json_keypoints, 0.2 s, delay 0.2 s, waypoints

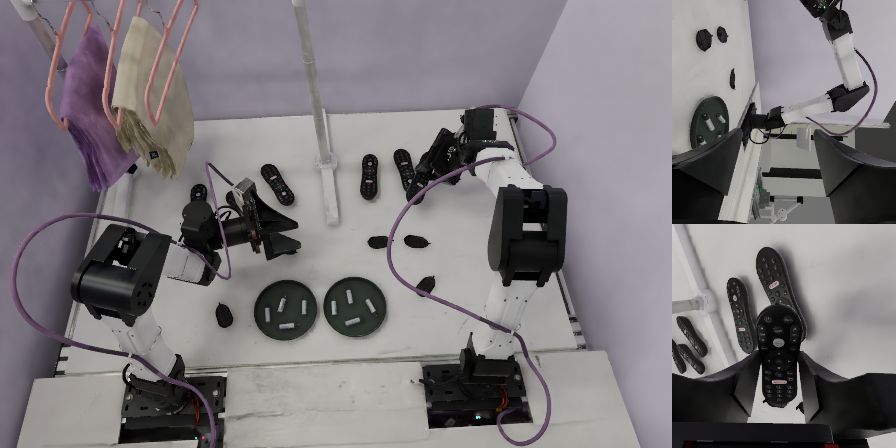R 480 -268 96, 59 30 -75, -26 -81 -53, 40. L 289 53 155, 23 -97 -3, 3 -2 100, 80. Camera -166 -26 967, 50 -1 -86, -5 -100 -1
{"right": {"points": [409.4, -303.9, 185.3, 488.3, -244.0, 111.3, 472.7, -292.4, 79.7]}, "left": {"points": [261.9, 169.4, 158.5, 290.7, 51.7, 205.2, 287.9, 53.6, 105.6]}}

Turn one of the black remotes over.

{"right": {"points": [344.9, -221.7, 231.2, 421.4, -126.7, 224.6, 424.6, -143.4, 181.7]}, "left": {"points": [264.5, 166.7, 166.1, 288.7, 49.3, 216.3, 288.7, 49.0, 116.5]}}
